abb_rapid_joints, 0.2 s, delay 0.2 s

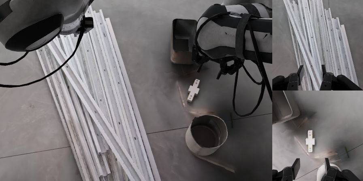R joints -2 5 19 -132 5 131 33, 472 -224 150, -9 6 -99, -34 -94 -2, 55. L joints 16 -5 -43 -133 26 138 -57, 520 183 241, 35 21 -91, 21 -97 -14, 41. Camera 47 -35 883, 43 2 -90, 6 -100 0
T_ROB_R: MoveAbsJ [-1.5,4.7,18.7,-131.8,5.2,131.5,33.1], vmax, fine, tool0;
T_ROB_R: g_MoveTo 55.1;
T_ROB_L: MoveAbsJ [15.6,-5.0,-43.0,-132.5,26.0,138.4,-56.6], vmax, fine, tool0;
T_ROB_L: g_MoveTo 41.1;

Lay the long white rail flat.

T_ROB_R: MoveAbsJ [0.0,14.8,18.3,-126.8,2.5,133.9,37.6], vmax, fine, tool0;
T_ROB_R: g_MoveTo 49.9;
T_ROB_L: MoveAbsJ [11.6,13.9,-44.7,-117.0,41.0,127.5,-70.5], vmax, fine, tool0;
T_ROB_L: g_MoveTo 35.5;
